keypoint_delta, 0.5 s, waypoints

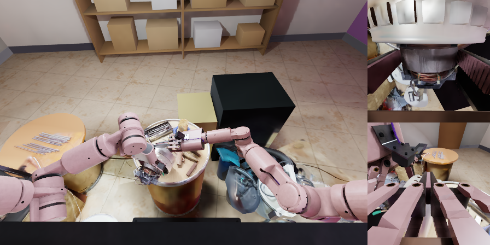R -108 609 401, -93 36 9, 9 0 100, 0. L -146 687 340, 3 100 8, 90 1 -43, 81. Base. Camera 779, -1 76 65, 100 1 0

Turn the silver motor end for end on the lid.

R501504499501500500501500500 L500506501501500499501500499 B500500500
